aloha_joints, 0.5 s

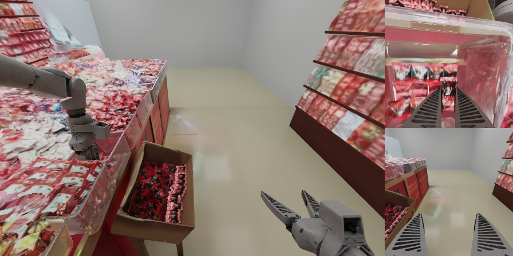R joints -128 3 9 -163 5 -16 7, 340 -260 103, 93 1 -37, 2 -100 1, 119. L joints -69 42 160 -64 -46 -2 -71, 497 443 44, -19 -1 -98, -98 -4 19, 28. Base. Camera 46 28 550, 83 0 -55, 0 -100 0
[-1.197, 0.726, 2.801, -1.118, -0.802, -0.034, -1.244, 0.24, -2.238, 0.054, 0.163, -2.844, 0.095, -0.282, 0.120, 0.99, 0.000, 0.000, 0.000]

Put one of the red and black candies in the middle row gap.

[-1.203, 0.713, 2.793, -1.083, -0.810, -0.042, -1.286, 0.34, -2.238, 0.054, 0.163, -2.844, 0.095, -0.282, 0.120, 0.99, 0.000, 0.000, 0.001]
